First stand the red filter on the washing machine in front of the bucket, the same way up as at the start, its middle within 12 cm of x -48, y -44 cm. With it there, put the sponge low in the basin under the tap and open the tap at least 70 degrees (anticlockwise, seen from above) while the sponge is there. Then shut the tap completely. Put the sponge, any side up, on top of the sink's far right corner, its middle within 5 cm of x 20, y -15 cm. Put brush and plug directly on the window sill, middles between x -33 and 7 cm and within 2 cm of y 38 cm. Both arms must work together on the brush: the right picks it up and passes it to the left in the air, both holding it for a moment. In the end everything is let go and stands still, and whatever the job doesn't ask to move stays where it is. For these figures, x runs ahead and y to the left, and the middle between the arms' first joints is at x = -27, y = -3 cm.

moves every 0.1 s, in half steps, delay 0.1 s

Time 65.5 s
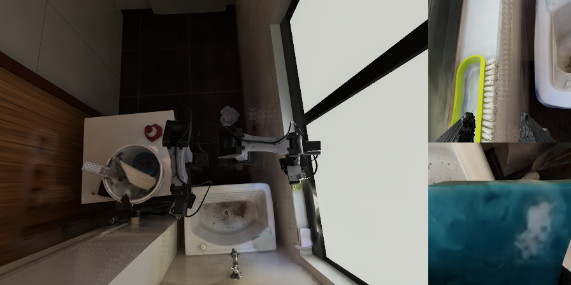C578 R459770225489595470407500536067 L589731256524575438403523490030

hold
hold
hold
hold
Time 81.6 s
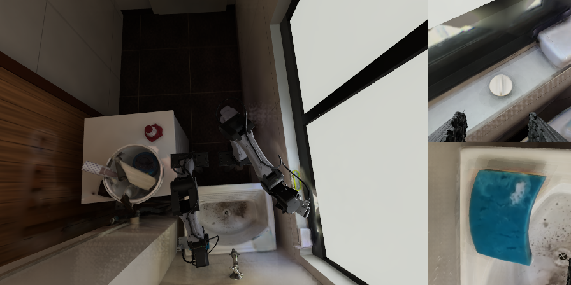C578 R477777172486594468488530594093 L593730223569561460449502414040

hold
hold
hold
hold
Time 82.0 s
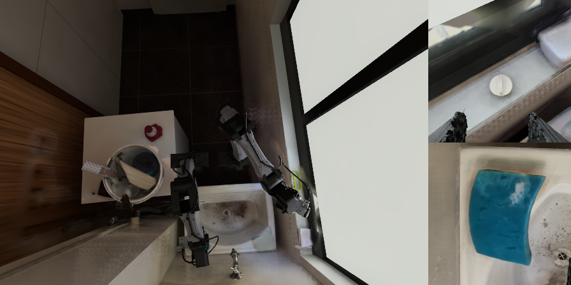C578 R477777172486594468488530595093 L593730223569561460449502414040

hold
hold
hold
hold
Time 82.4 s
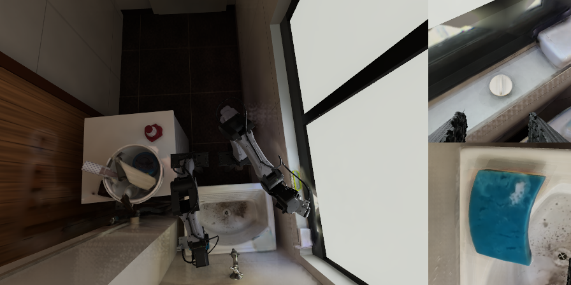C578 R477777172486594468488530595093 L593730223569561460449502414040

hold
hold
hold
hold
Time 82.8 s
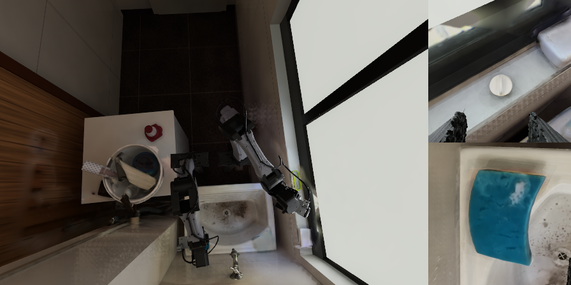C578 R477777172486594468488530595093 L593730223569561460449502414040

done
